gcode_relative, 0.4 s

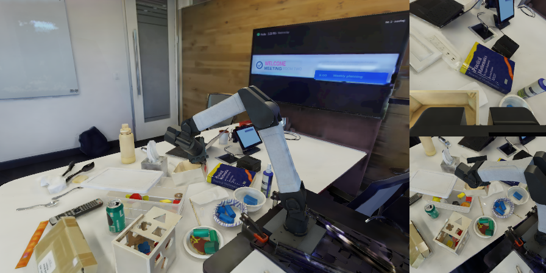R 409 7 243, 37 -74 -56, -73 -60 32, 3. Camera -168 566 649, 68 -66 -33, -69 -73 3

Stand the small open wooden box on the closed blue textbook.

G91 G1 X-7.8 Y-110.6 Z-11.9 A1.8 B-4.7 C-7.8 S0.0
